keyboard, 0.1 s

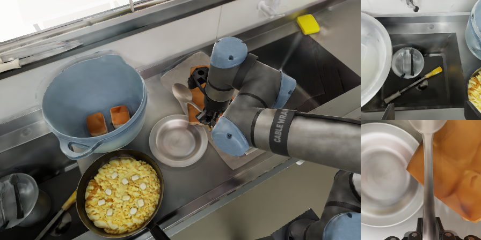R 103 663 398, -1 100 3, 81 -1 59, 19. L -462 366 10, -21 88 42, 89 -1 46, 88. Camera 798, 0 86 52, 100 0 0

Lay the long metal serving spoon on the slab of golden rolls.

R> r1 w6 e2 x18
